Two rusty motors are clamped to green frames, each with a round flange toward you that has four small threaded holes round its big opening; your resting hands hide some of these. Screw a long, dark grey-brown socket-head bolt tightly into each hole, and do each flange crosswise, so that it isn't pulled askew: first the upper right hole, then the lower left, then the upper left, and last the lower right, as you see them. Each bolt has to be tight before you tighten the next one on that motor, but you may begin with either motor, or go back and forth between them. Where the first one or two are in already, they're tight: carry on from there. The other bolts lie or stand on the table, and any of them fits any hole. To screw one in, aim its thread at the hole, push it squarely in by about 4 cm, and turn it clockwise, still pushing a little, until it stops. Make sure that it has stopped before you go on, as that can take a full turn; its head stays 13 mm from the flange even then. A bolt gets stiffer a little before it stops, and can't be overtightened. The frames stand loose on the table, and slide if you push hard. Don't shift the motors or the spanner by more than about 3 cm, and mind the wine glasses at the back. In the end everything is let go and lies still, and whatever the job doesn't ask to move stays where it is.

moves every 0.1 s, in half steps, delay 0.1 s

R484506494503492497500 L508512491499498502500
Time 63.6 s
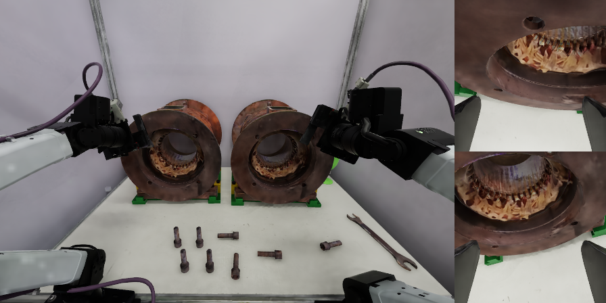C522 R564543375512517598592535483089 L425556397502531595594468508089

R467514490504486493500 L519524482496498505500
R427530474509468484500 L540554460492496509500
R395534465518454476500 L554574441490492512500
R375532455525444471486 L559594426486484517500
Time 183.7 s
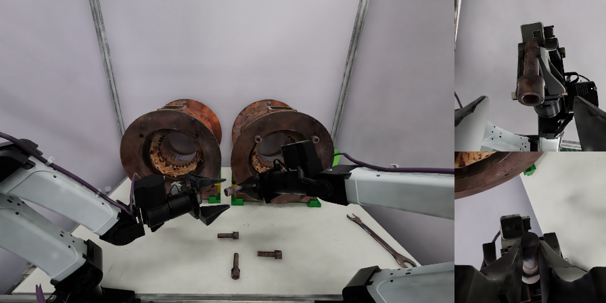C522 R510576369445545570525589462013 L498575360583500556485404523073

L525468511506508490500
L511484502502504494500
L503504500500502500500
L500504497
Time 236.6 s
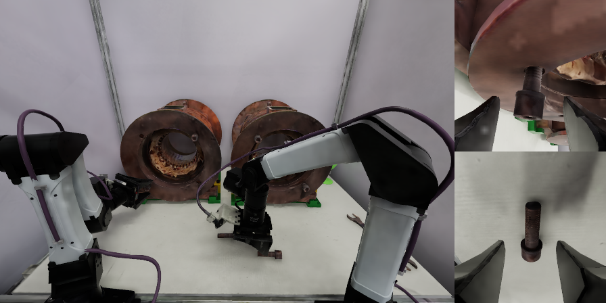C522 R524616348494600502509499600045 L423599404525510596528404503055

L496494507
L498496506
L499496504
L499496504503502503460
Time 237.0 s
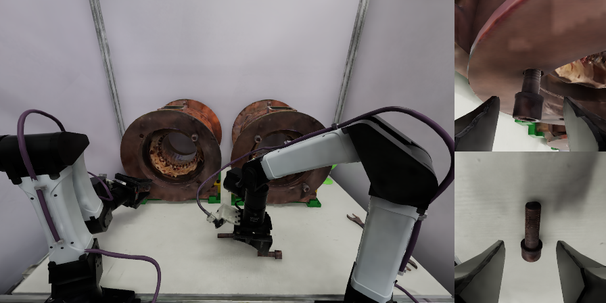C522 R524616348494600502509499600045 L422598405523510597528404503055

L499496504503502503460
L499496504503502503460
L498498506503500503478
L496498505502500501478
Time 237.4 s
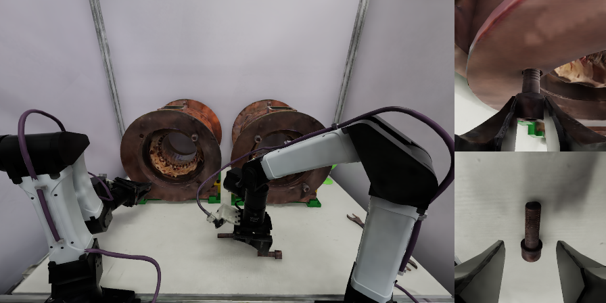C522 R524616348494600502509499600045 L422598405523509597528404502022

L496498505502500501478
L496498505
L499498504
L499498504
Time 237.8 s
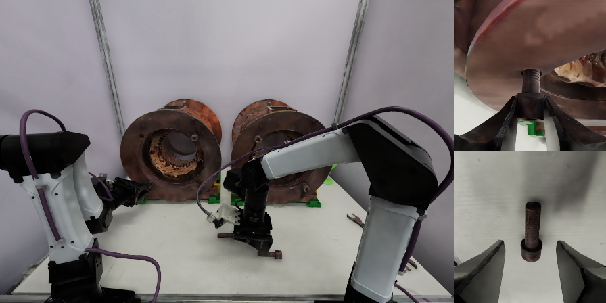C522 R524616348494600502509499600045 L422598405523509597529404502022

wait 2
L496500502
L493498502
L493498502
L493500505
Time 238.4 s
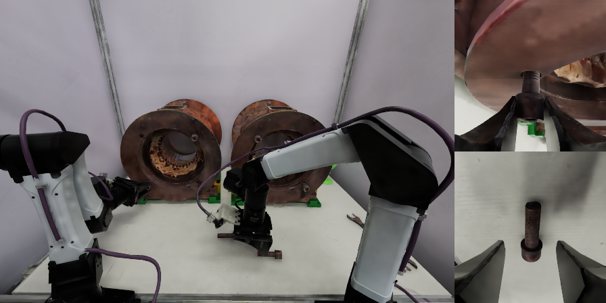C522 R524616348494600502509499600045 L422598405524509597529404502022

L495500506
L495500509
L495500515
L496500517
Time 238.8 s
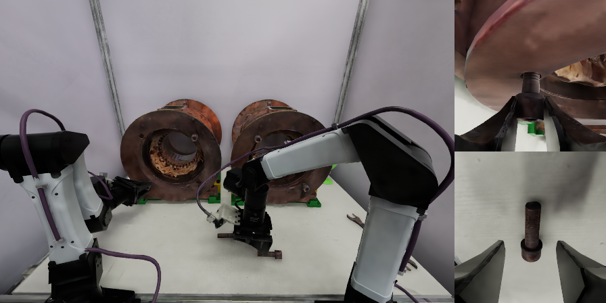C522 R524616348494600502509499600045 L422598405525509596529404501022

L493498518
L500500500500500500490
hold
L498500499
hold
L495506503498496511490
L492512509493492523490
L491514508493492542490
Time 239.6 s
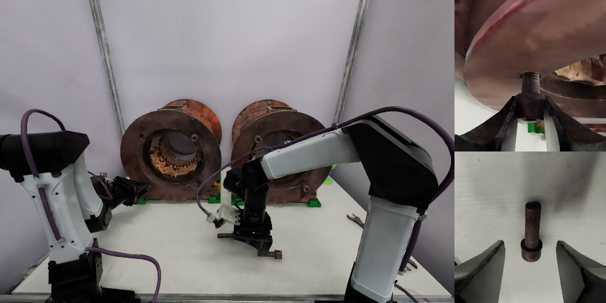C522 R524616348494600502509499600045 L422598405526509596530405501022

L489518506491492556490
L486518507492492570490
L485516505491494580490
L485514505492494591490
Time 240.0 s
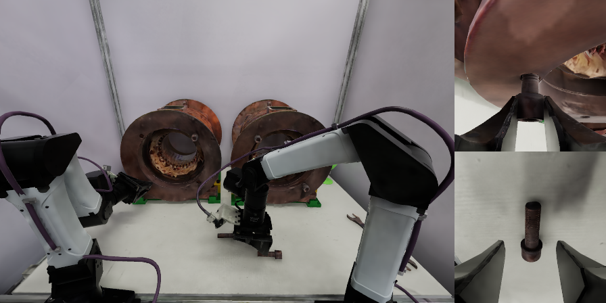C522 R524616348494600502509499600045 L423598406522515596552415501022

L485510505493492600490
L483506507496492600490
L483500507497494598490
L485496508498494594490
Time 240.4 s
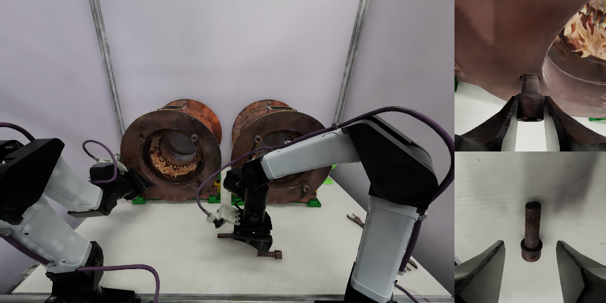C522 R524616348494600502509499600045 L423598406513524596583445502022

L486494509498494591490
L487486512502494589490
L487478515505494586490
L487480512505494586490
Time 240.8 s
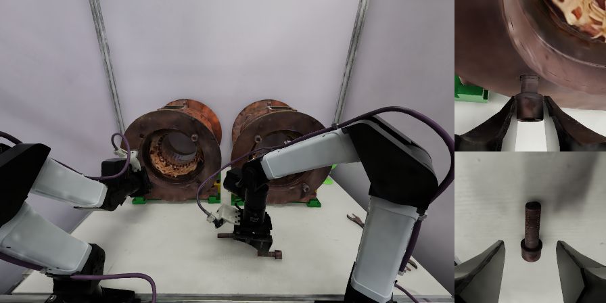C522 R524616348494600502509499600045 L423599406502528596599484503022

L500500500500500500490
L500500500500500500490
L505498497502502486490
L508498497
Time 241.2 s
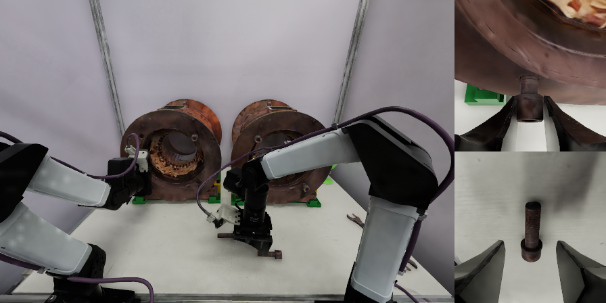C522 R524616348494600502509499600045 L423599406498529596600502502021

L503498497
L500486503505498512490
L496474510510494528490
L496480505507494553490
L495486503505494571490
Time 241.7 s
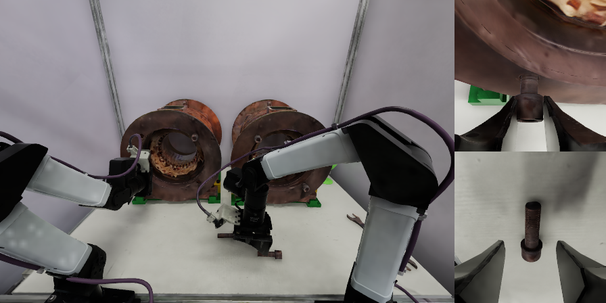C522 R524616348494600502509499600045 L423599406495529596600509502021

L493484502506496585490
L495482503506496590490
L497480500507498596490
L501478498507498596490
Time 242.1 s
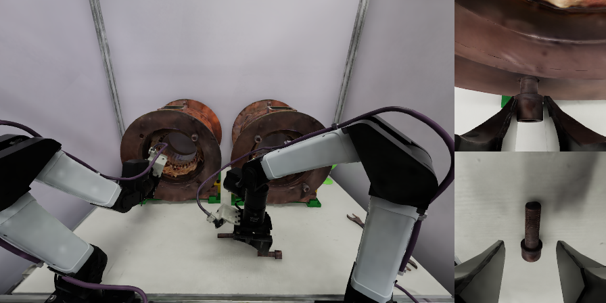C522 R524616348494600502509499600045 L422599407484526595588548502021

L503478497506500590490
L505480494507502583490
L507480495508504576490
L508482494509504569490
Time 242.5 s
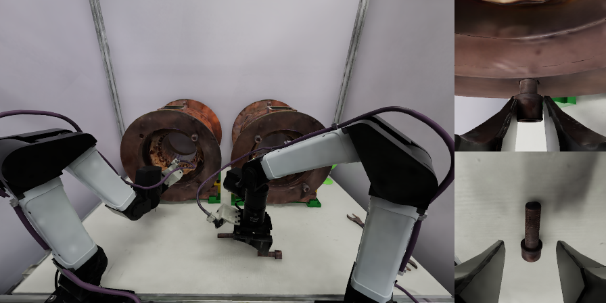C522 R524616348494600502509499600045 L422599407472518594557582501021

L511484494507506562490
L511486494505508558490
L512490495503510545490
L514494496501510535490
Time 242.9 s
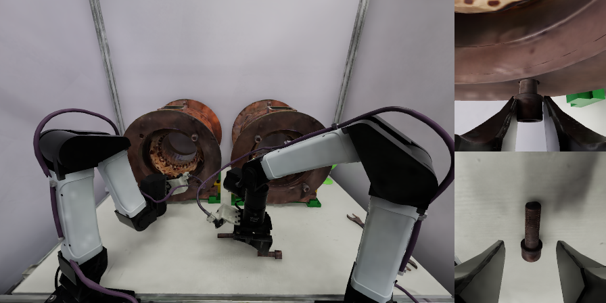C522 R524616348494600502509499600045 L422599407467508594527596501021

L515496498501510520490
L516500500502512507490
L516500500503512500490
L516500500503512497490
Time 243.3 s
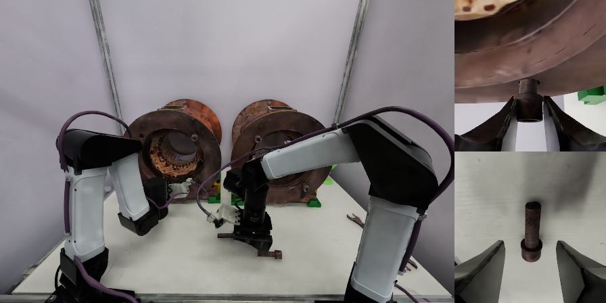C522 R524616348494600502509499600045 L422599407467506594515599499021

L516500500503512497490
L516500500503512497490
L516500500503512497490
L516500500503512497490
L516500500501512496490
L516500500502512494490
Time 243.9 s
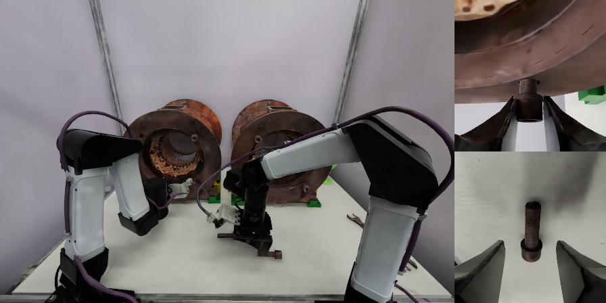C522 R524616348494600502509499600045 L422599407466505594514599499022

L516500500502512494540
L516500500502512494540
L514500499501510496540
L501502493501502496516
L492502491501496498512
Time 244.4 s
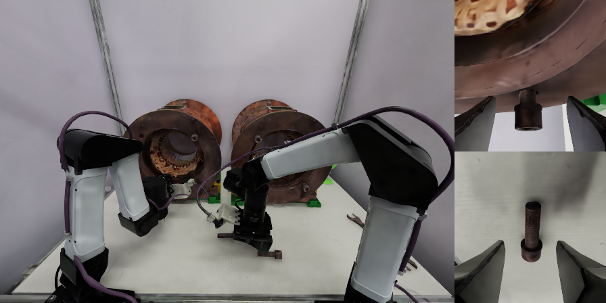C522 R524616348494600502509499600045 L425599408474505596515599499064

L490498494501494498507
L491498495501494498500
L491500495500494500500
L493500496
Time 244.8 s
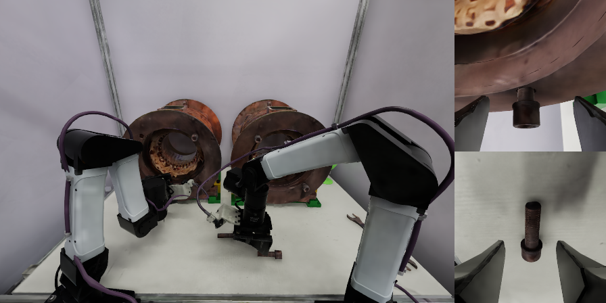C522 R524616348494600502509499600045 L425600407474505596516599499073

L496508502498498485500
L499516507496500468500
L500518506493500441500
L503524503489500424500
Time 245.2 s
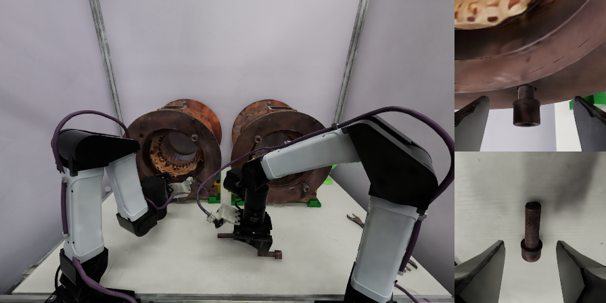C522 R524616348494600502509499600045 L425599407474506596525597500073

L506524502489502406500
L510528504487504396500
L515532505486506388500
L517532504486508382500
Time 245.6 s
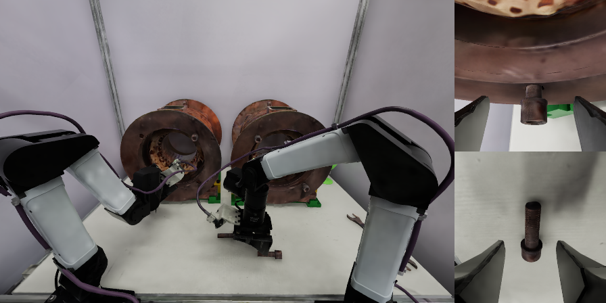C522 R524616348494600502509499600045 L424596407478514597565576504073

L520536499484510378500
L522540493483510376500
L525534493486512379500
L529524494492514381500
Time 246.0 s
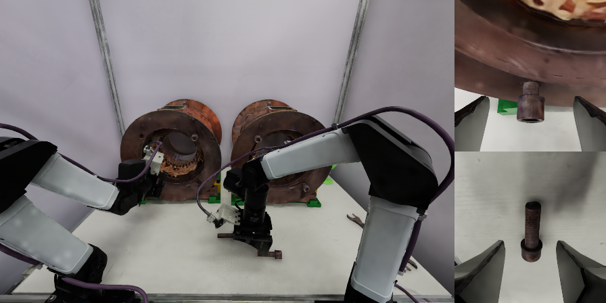C522 R524616348494600502509499600045 L423597406489523597596529504073

L531516495495516384500
L529512494496516385500
L529502494499518382500
L530488497504516379500
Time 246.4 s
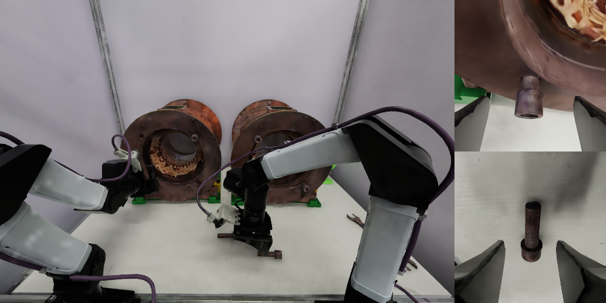C522 R524616348494600502509499600045 L423598406502525597597475504073

L527484500506516378500
L525480498508516377500
L521478497509516386500
L518474494510514394500
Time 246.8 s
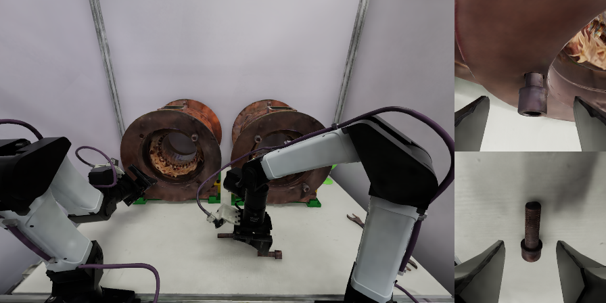C522 R524616348494600502509499600045 L422599406515519597567426505073

L517476496510512418500
L513478498511510438500
L507478504510506467500
L499480510509504487500
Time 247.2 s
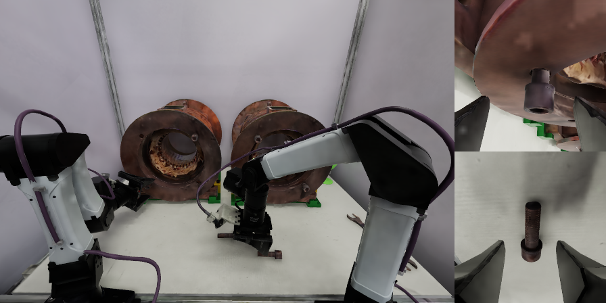C522 R524616348494600502509499600045 L423600405522512597531405505073

L498482509507504498500
L499488507506504502500
L499490507506504502500
L498490509505504504500
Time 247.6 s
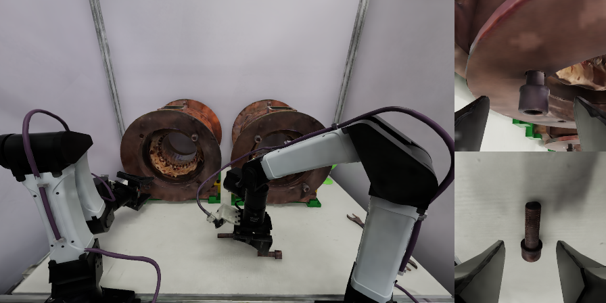C522 R524616348494600502509499600045 L423599406522510597526404504073

L498492509505504504460
L499492507505504504460
L498494506503502503460
L497498503502502504464
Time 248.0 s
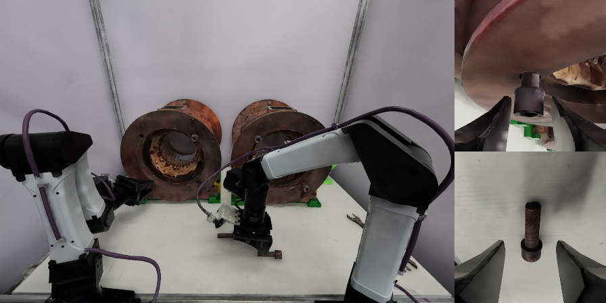C522 R524616348494600502509499600045 L423598406523508597526403502033

L497500503500500503469
L499500502500500503479
L499500502500500503479
L499500502502500501479
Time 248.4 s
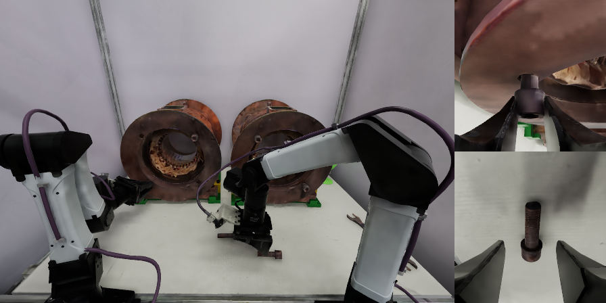C522 R524616348494600502509499600045 L423598406524508597527404502022

hold
hold
hold
hold
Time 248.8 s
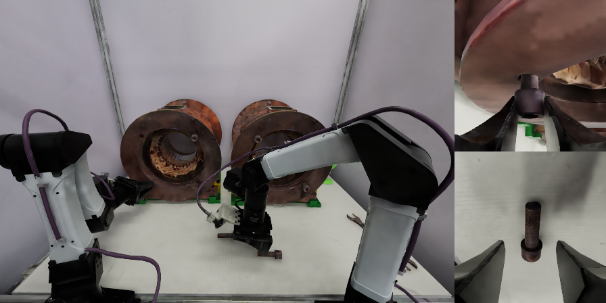C522 R524616348494600502509499600045 L423598406524508597527404501022

L499506504499498510490
L499510507497496519490
L498514506494496537490
L496518505492496552490
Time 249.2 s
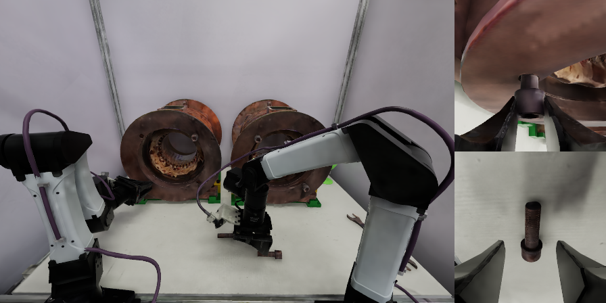C522 R524616348494600502509499600045 L423598406524508597532405500022

L495520503490496566490
L493520502490496576490
L490518502491494587490
L489516501490494597490
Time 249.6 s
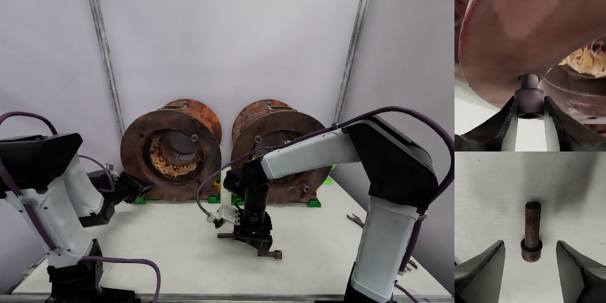C522 R524616348494600502509499600045 L423598406521515597558418501022

L487510502493494600490
L500500500500500500490
L500500500500500500490
L505498497501502487490
